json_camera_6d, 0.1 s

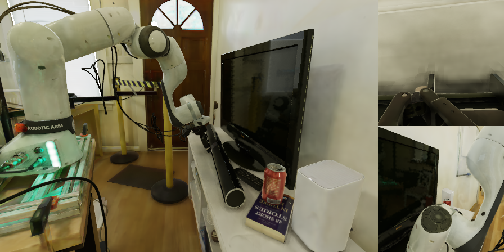R 118 139 1095, 40 88 25, 0 -27 96, 73. Camera 433, 0 -96 -27
{"arm": {"position": [0.118, 0.139, 1.095], "rotation": [-0.916, 0.387, 0.110, 0.000, -0.273, 0.962], "gripper": 0.073}}

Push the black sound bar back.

{"arm": {"position": [0.153, 0.136, 1.095], "rotation": [-0.905, 0.413, 0.104, -0.008, -0.261, 0.965], "gripper": 0.072}}
